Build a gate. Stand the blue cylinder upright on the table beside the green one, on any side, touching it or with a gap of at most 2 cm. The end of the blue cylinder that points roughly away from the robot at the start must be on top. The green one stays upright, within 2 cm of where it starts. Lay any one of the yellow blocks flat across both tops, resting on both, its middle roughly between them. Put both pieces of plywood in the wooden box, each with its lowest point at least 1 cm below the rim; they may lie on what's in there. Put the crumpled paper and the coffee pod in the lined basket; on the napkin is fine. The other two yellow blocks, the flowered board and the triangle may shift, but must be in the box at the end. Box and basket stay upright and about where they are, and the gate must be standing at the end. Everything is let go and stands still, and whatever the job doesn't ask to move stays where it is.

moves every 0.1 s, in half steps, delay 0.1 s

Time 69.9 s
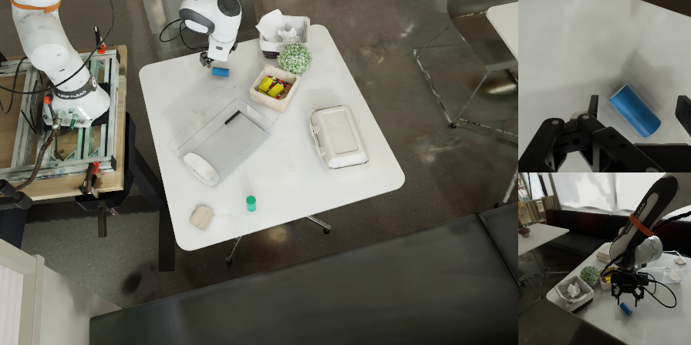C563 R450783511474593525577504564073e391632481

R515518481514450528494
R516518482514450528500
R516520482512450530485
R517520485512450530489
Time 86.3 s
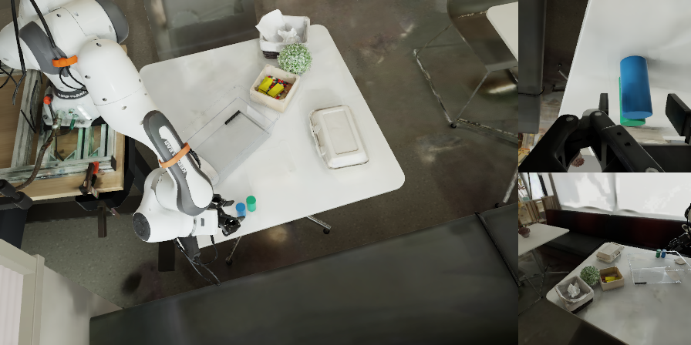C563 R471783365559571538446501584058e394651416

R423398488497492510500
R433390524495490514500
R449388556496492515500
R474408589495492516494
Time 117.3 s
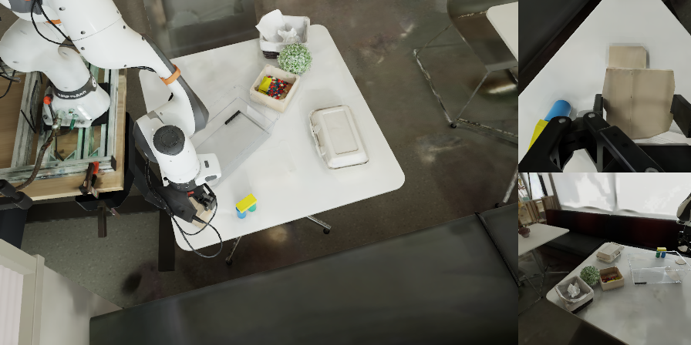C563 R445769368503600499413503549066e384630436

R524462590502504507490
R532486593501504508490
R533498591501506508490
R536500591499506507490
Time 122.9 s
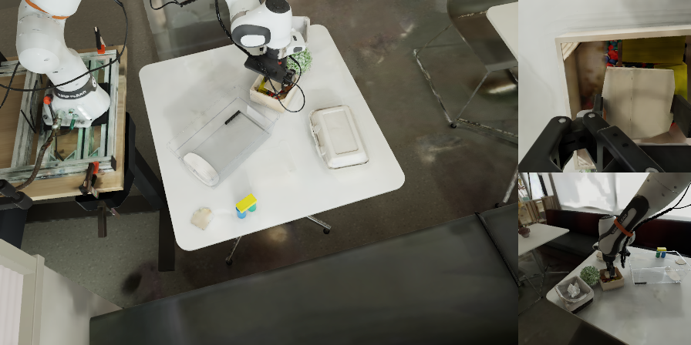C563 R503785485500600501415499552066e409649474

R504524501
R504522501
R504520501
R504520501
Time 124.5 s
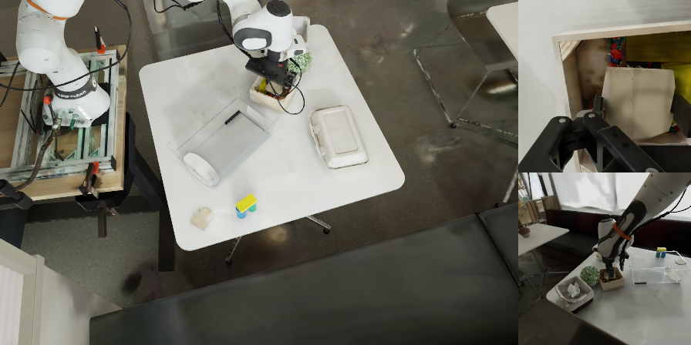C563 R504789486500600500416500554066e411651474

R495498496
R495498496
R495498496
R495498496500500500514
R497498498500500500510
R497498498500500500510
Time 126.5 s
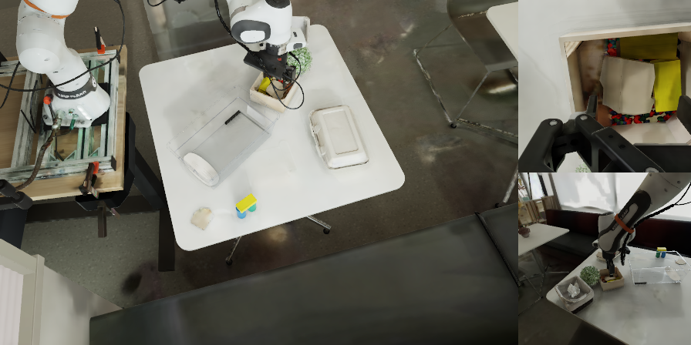C563 R502777485500600500416500554076e406644473

R448416414500496500500
R445438407
R445456407502494501500
R460474434502494501500
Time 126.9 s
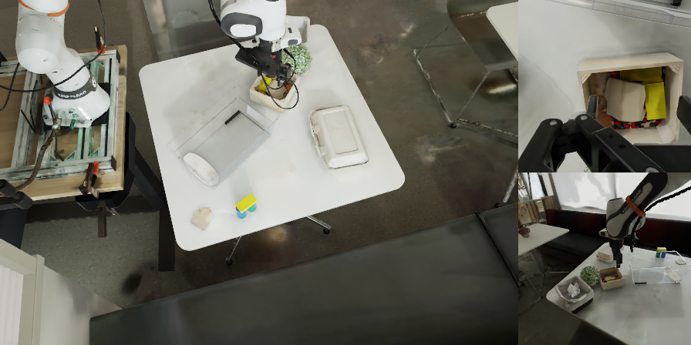C563 R497767473500600500417500555076e399636469

R463480436500494500500
R465482435500494500500
R462480422501494498500
R472482435501494498500
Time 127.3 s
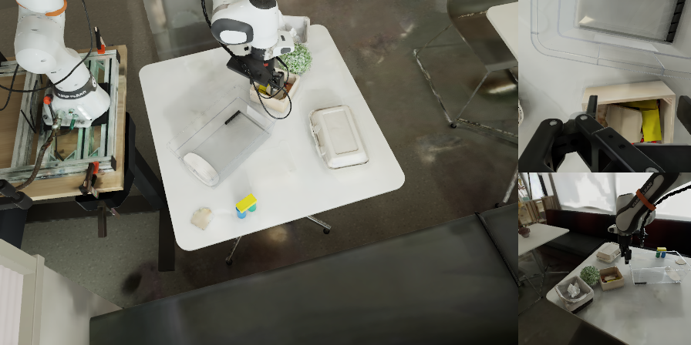C563 R490764462499600499417499555076e394631465

R473482431502494497500
R472482428502494497500
R468482420502494497500
R478484437501494496500
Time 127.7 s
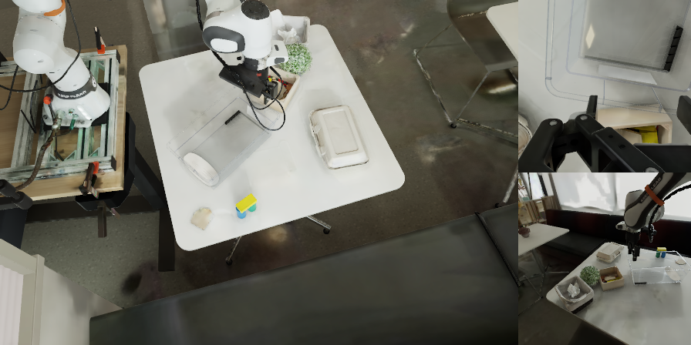C563 R485762451498600499416499555076e390629462

R477484434501494496500
R474484432501494496500
R470482421501494496500
R477484434501494496500
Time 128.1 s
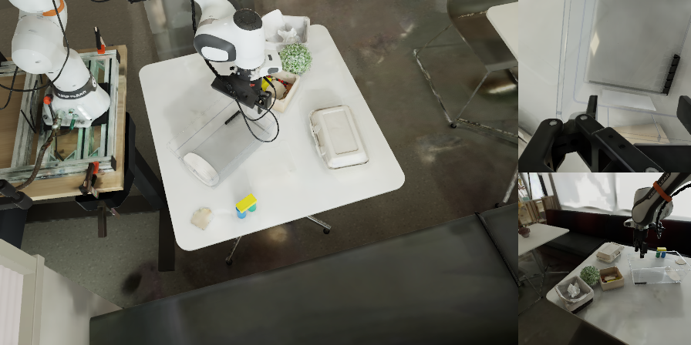C563 R480760441498600499416498555076e387626459

R475484430502494494500
R474484429502494494500
R468482420502494494500
R476484436502494494500
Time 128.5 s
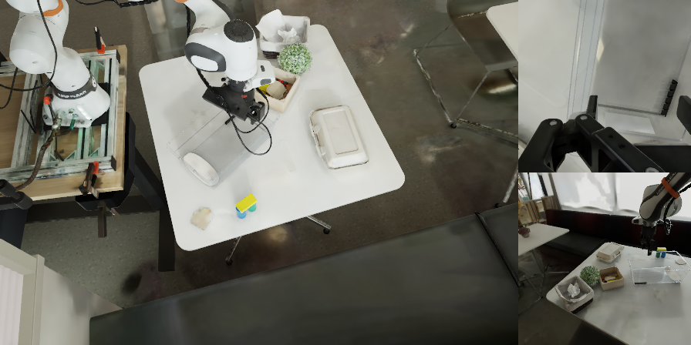C563 R475758430497600500416498554076e383625456

R476484433502494494500
R473484431501494496500
R469486423501494496500
R476488436501494496500
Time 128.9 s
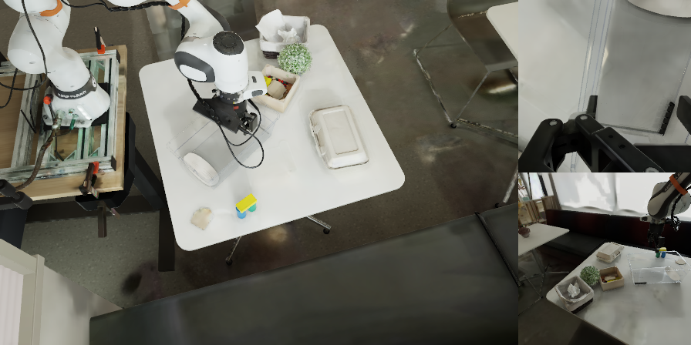C563 R470757419498600500416498554076e380623453

R474488432501494496500
R471490430501494496500
R467490419501494496500
R476492433501496496500
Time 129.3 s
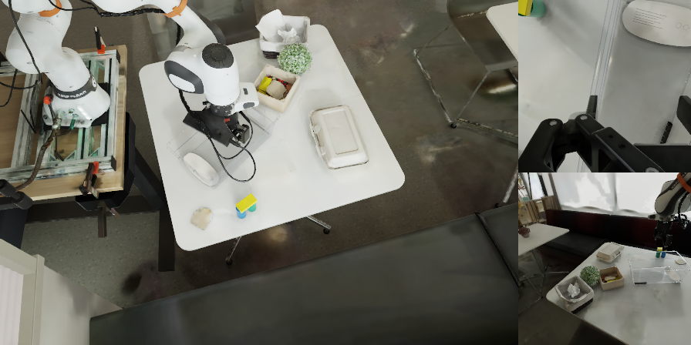C563 R464756409498600500415498553076e378623451

R475494430502496494500
R477496429502494494500
R474500419502494494500
R481500433502496494500
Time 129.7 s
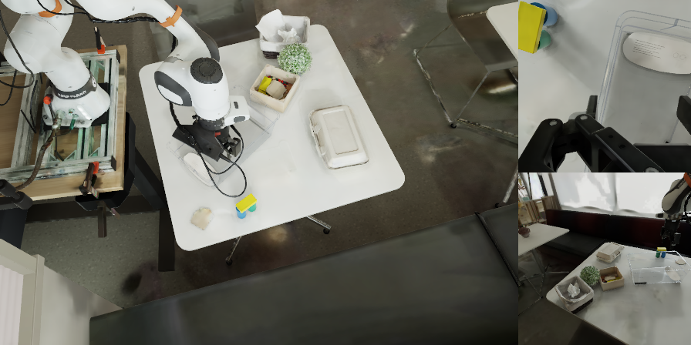C563 R458756398497600499415498553076e377622449

R484506429502496494500
R486514426502496494500
R486522416502496494500
R493522427502496494500
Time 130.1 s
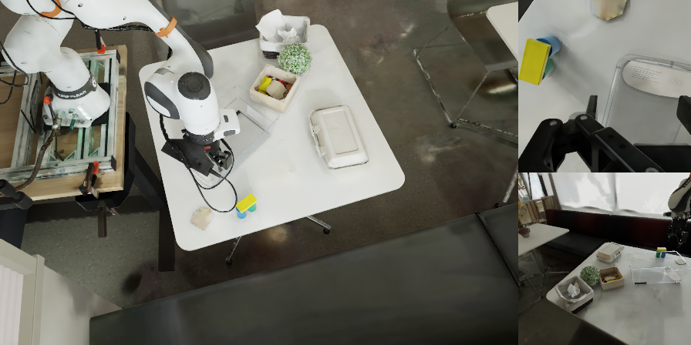C563 R452756389497600500415498553076e376623446

R498534420499496494500
R502542416498496493500
R501552407498496493500
R506546421499496494500
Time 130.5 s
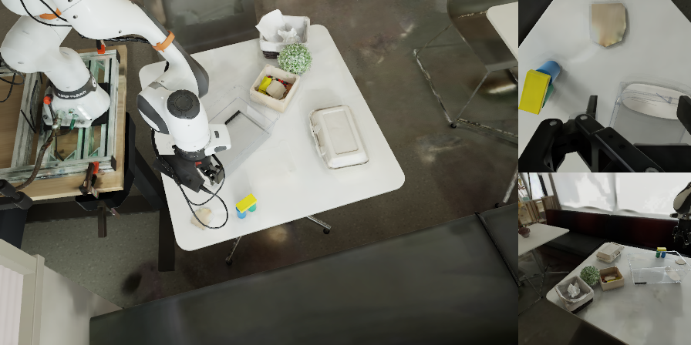C563 R448759381497600501415497552076e378624443

R507558422499496494500
R510568425498496493500
R512580423498496493500
R515570435498496493500
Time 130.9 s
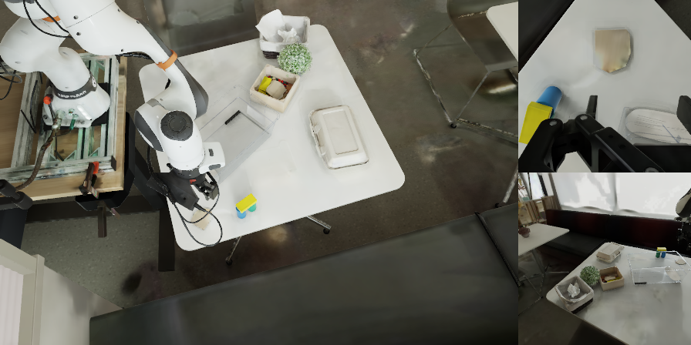C563 R444766373497600501415497552076e382628439

R518576443499496494500
R524576453501496493500
R526574460499496492500
R527558465499496492500
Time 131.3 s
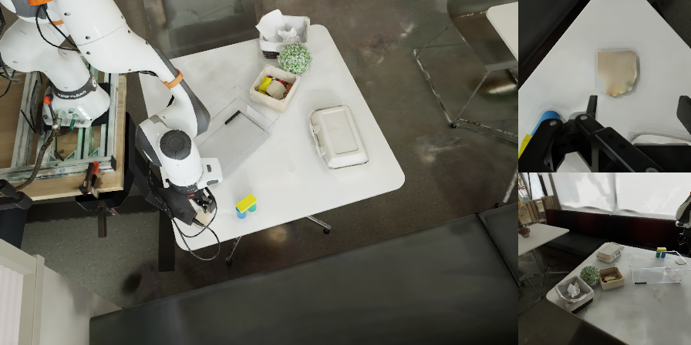C563 R442777367497600501415497552076e388633434

R525552471499496492500
R527546475499496492500
R526544477499496492500
R524542478499498492500
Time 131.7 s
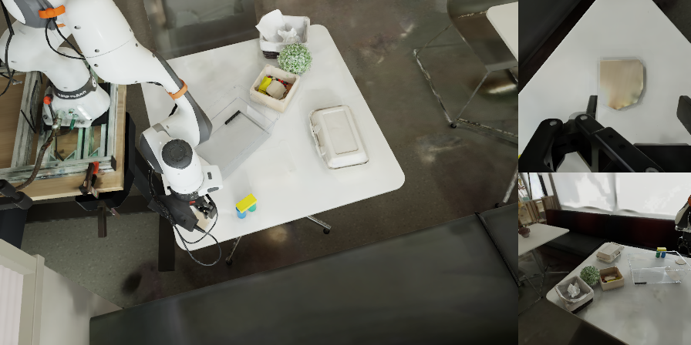C563 R442783366497600501414497551076e391637431

R523538480499498492500
R525532481499498492500
R523528483499498492500
R525526484499498492500
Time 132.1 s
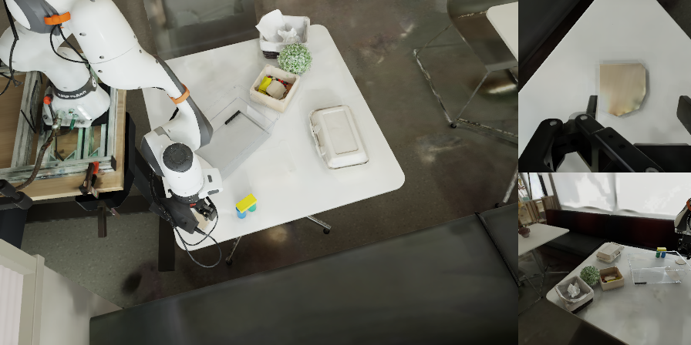C563 R442786366497600501414497551076e392638430

R521522489499498492500
R518518493499498492500
R516516492498496493500
R516514492498498493500
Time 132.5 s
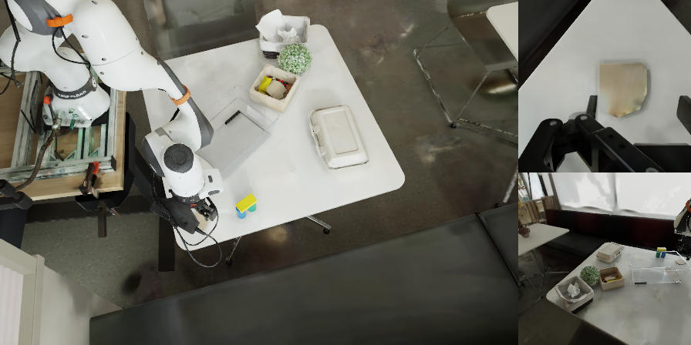C563 R442787366497600501414497551076e392639429

R516512489498498493500
R516512489498498493500
R516512489498498493500
R516512489498498493500
R513512493499498494500
R508510493
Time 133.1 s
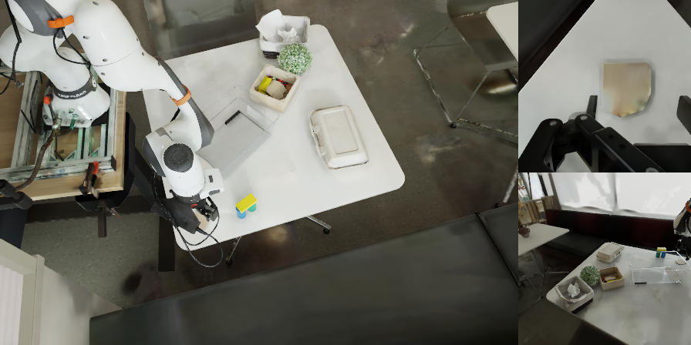C563 R443788366499600500414499551076e393639429

R505506494
R505502494
R506498495
R507498498
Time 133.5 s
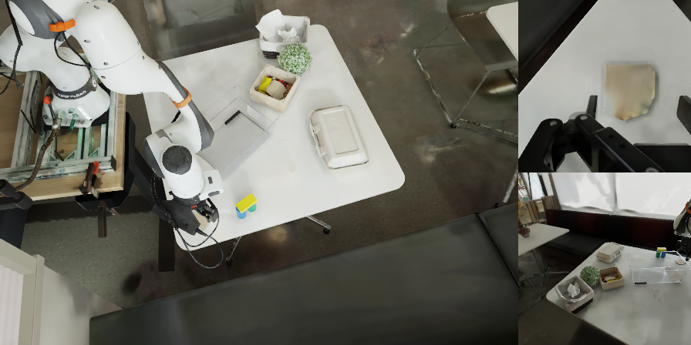C563 R443789365500600500414500550076e393640428

R503498500
hold
hold
hold
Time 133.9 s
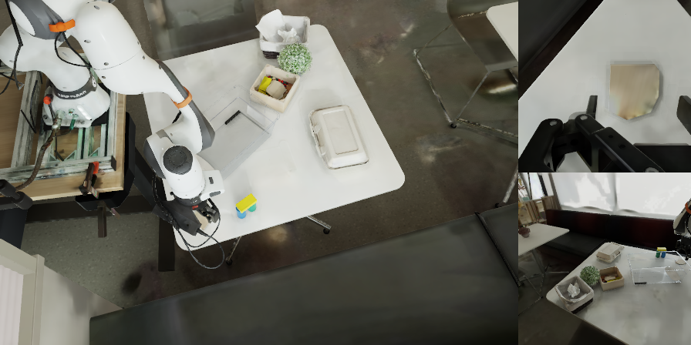C563 R444789365500600500414500550076e393641428

R500516500
R501528498502498501500
R501530498
R502534497
R502532494
R505526494
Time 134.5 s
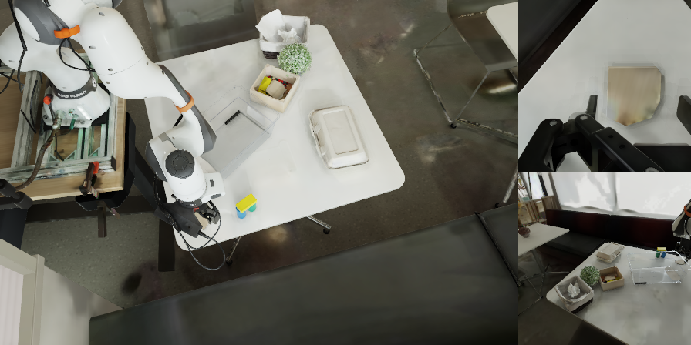C563 R443793365499600501413499550076e395643427

R505522494
R504520495
R504516495
R502514497
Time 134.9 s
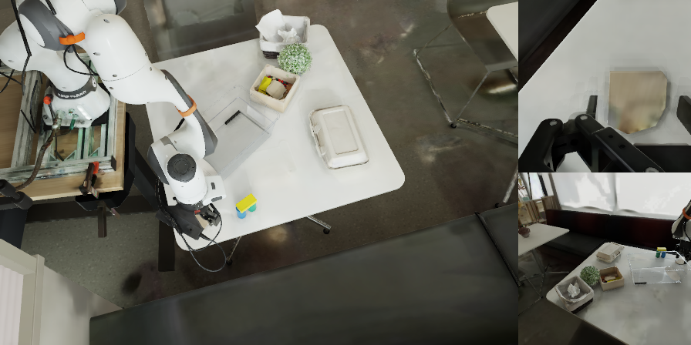C563 R444796365499600501413498550076e396645425

R500508500
R496504505
R498500503
R498500503
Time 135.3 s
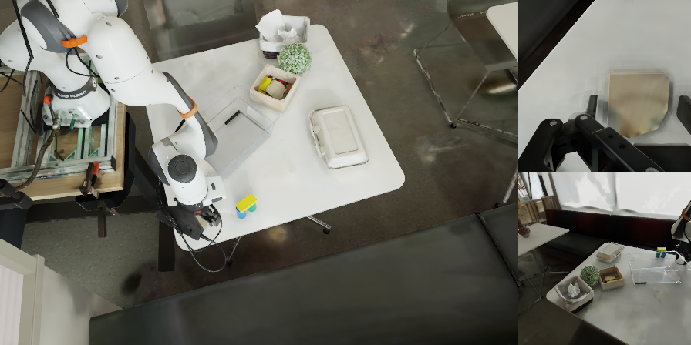C563 R444798365499600501413498550076e397646425

R496498502
R496498502
R496498502
R496498502
R495500504
R495498504
R496498505
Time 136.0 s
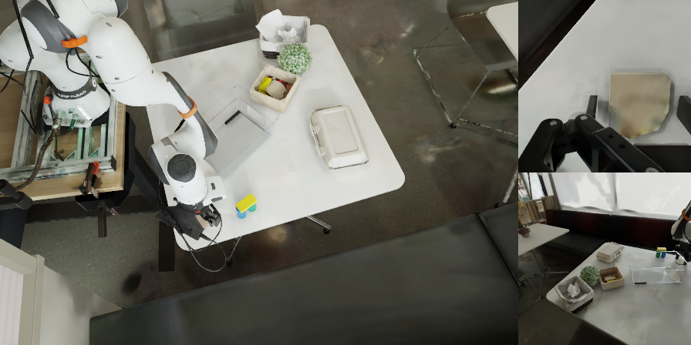C563 R443798365499600500413499550076e397646425

R498496503
R499494502
R499494502
R499494502
R499494502501500498460
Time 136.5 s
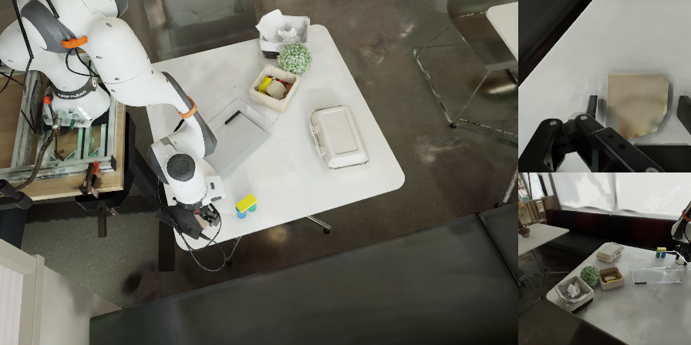C563 R443798365500600500413500550076e396646425

R500496503501500498460
R499496502500500500460
R500498500500500500460
R500502500500500500460
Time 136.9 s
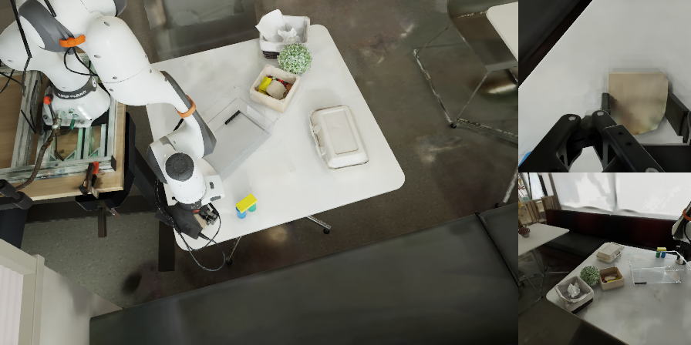C563 R443797366500600500413500550055e396645425

R500504500500500500460
R500502500500500500460
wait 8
R499478504
R495456509
R492410514
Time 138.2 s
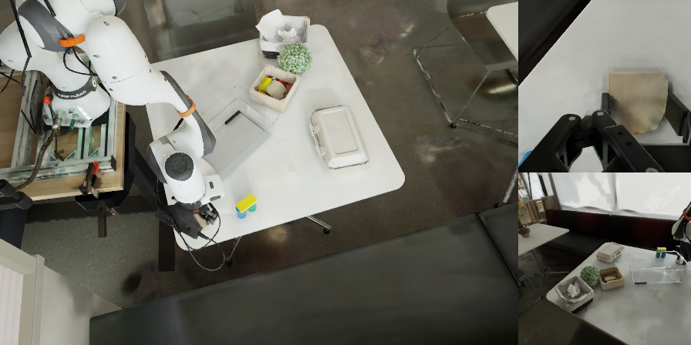C563 R443796366501600500413501550055e394643426

R485370519
R480340523
R476324527502500507490
R483344545502502507490
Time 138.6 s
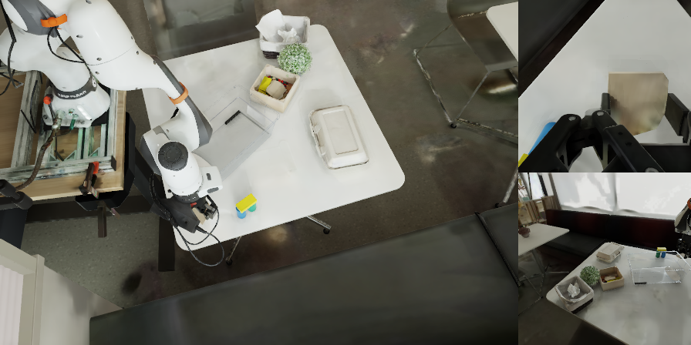C563 R444779365503600500412503548055e388635431

R492368559502504507490
R506416580501506508490
R516454591501506508490
R522480593500506510490
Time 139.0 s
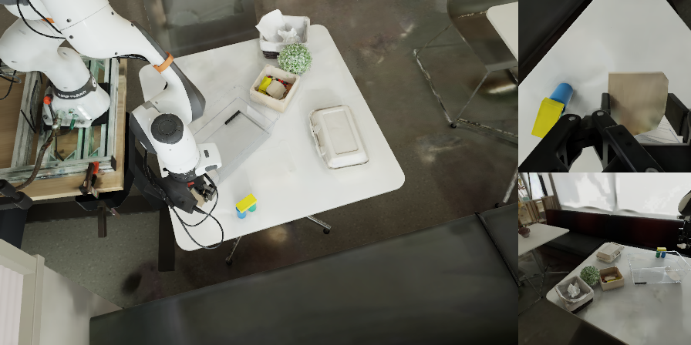C563 R448762374504600500413503548055e379626439

R523492594500504510490
R526494591498504509490
R529494590499506507490
R519492567498506506490
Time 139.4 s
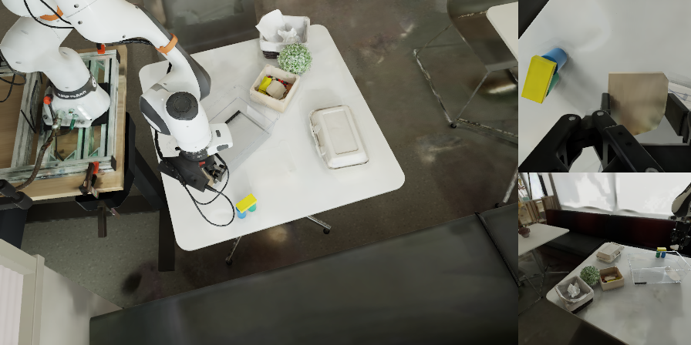C563 R453762386503600501413502548055e379625443

R519490567498506506490
R519490570498506506490
R524490580496506505490
R519490567496504505490
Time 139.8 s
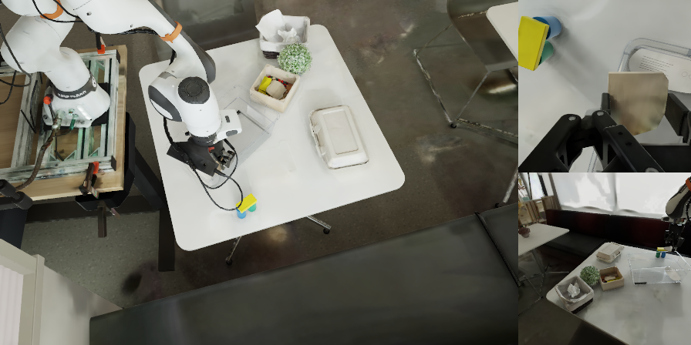C563 R458762398502600502413501549055e379624446

R520492569496504505490
R522492570496504505490
R526492578496506505490
R519492563496504505490
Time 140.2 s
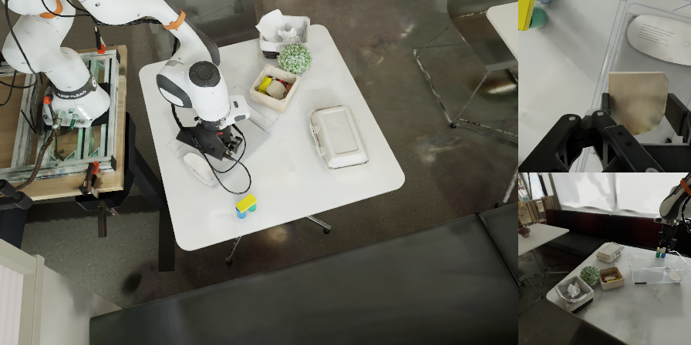C563 R463762409502600502413501549055e380624449

R521492567495504504490
R522492570495506504490
R527492576495506504490
R522492563495506504490
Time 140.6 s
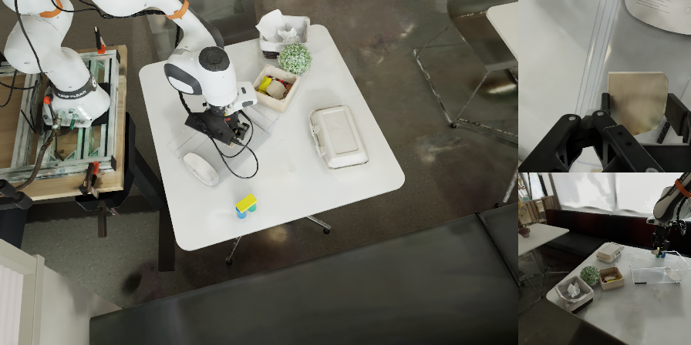C563 R468762421502600503413500550055e380624452

R525492565495504504490
R528492565495504504490
R535492573495506504490
R530492559494506505490
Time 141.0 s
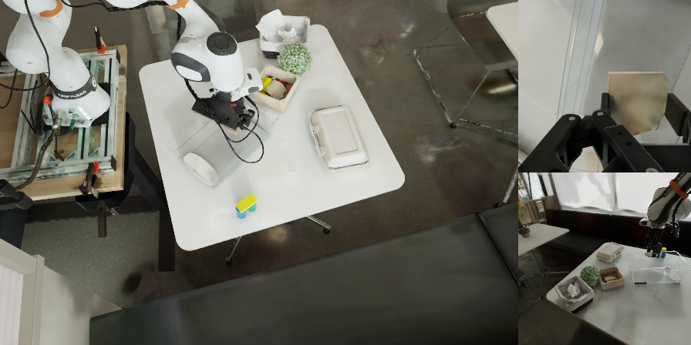C563 R471761431502600503413500550055e381624454

R534494561494506505490
R537496564494504505490
R541500572495504506490
R534502557495504506490
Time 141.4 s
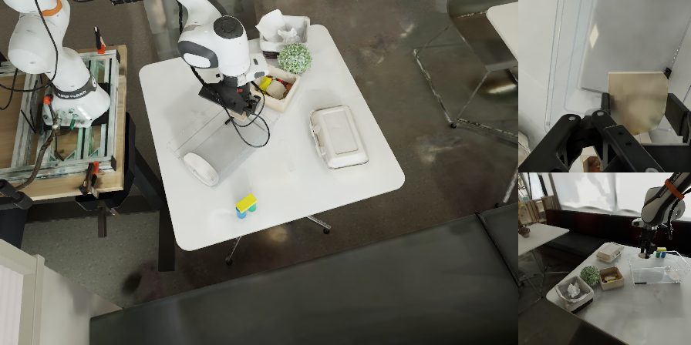C563 R476760443503600503413501550055e382624457

R535504560494506508490
R535506563494506508490
R541504572494506508490
R533506558494504508490
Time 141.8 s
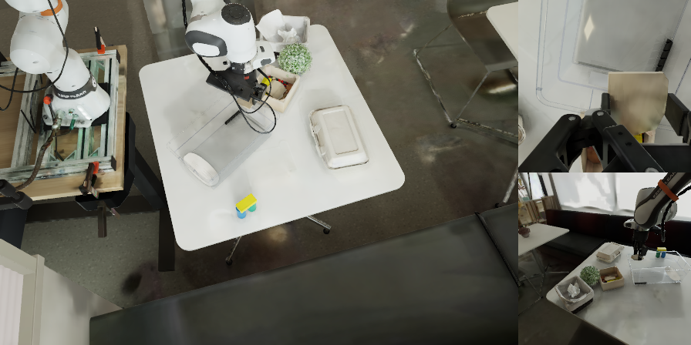C563 R481760454504600503414501550055e384625460

R536506561494504508490
R538506562493506509490
R542504570491506508490
R537504557492506507490
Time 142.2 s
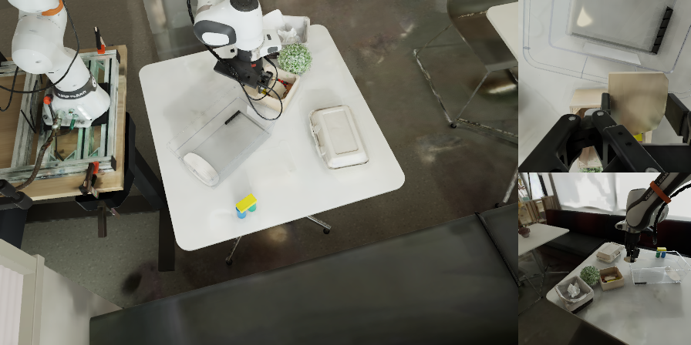C563 R486759465503600503414501551055e387627463

R538506559492504507490
R538508562492506507490
R543506571491506508490
R536506555491506508490
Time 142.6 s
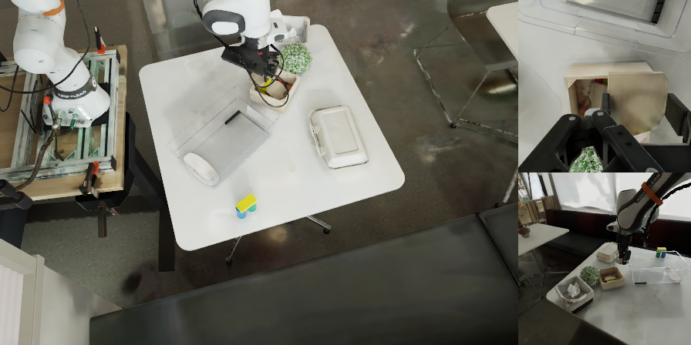C563 R490759476503600504414501551055e390629466

R542522553492504507490
R546536548492506507490
R543538536492506507490
R546558523492506507490
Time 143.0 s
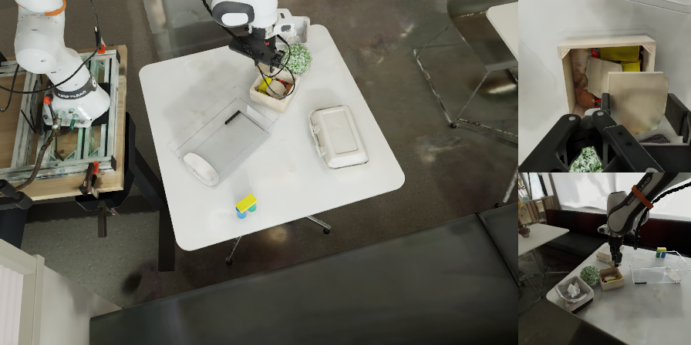C563 R495761485503600504414500551055e395633469

R548574510491504505490
R550584501491504505490
R549588495491506505490
R547584491490506503490
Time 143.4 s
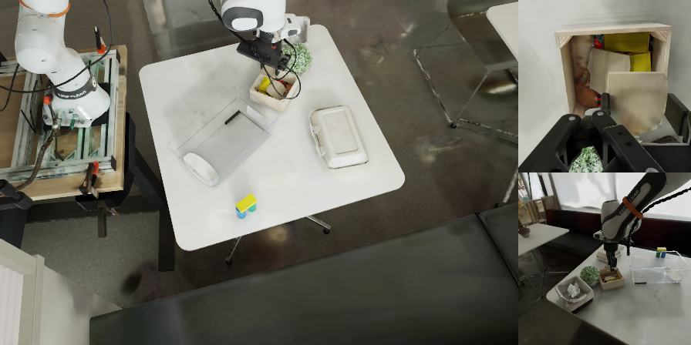C563 R499771487500600504414498551055e402639470

R541568489492506501490
R535558487492504501490
R531548486492504501490
R528540486493504499490
